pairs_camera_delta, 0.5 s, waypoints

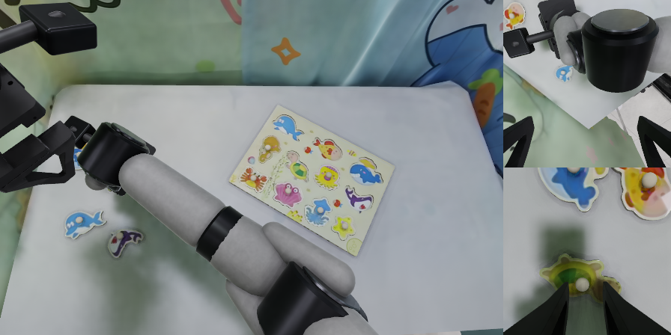R -255 5 602, -41 17 90, 46 -82 36, 28. L -220 -22 310, -3 39 92, 75 62 -23, 89. Camera 607, 6 -38 -93

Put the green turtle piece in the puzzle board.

R: position x=-3 y=+8 z=+13 rotation rx=+0.3 ry=-0.4 rz=+0.7 grip=+1
